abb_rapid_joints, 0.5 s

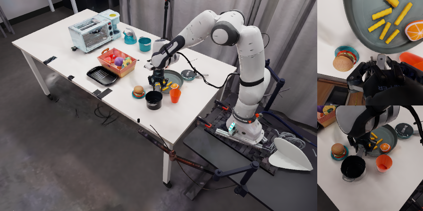R joints 10 24 2 -120 17 138 -122, 545 143 56, -11 18 -98, -87 -49 1, 50. Camera -198 919 1056, 47 -49 -73, -73 -69 0
MoveAbsJ [9.7,23.6,1.6,-119.8,17.2,138.2,-121.5], vmax, fine, tool0;
g_MoveTo 49.9;

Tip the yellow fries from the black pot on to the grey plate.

MoveAbsJ [9.6,18.1,0.9,-119.1,15.9,132.3,-120.2], vmax, fine, tool0;
g_MoveTo 87.6;
